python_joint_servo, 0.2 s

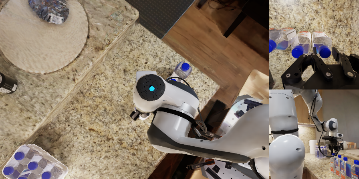R joints -18 -9 31 -137 8 129 20, 466 118 172, 0 0 -100, 17 98 0, 46. Camera 425 246 1150, 11 -17 -98, -85 -53 0
arm.servo_j([-0.311, -0.161, 0.544, -2.384, 0.142, 2.259, 0.348])
arm.gripper.move(0.046)

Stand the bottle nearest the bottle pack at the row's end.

arm.servo_j([-0.308, -0.194, 0.533, -2.356, 0.155, 2.201, 0.335])
arm.gripper.move(0.063)
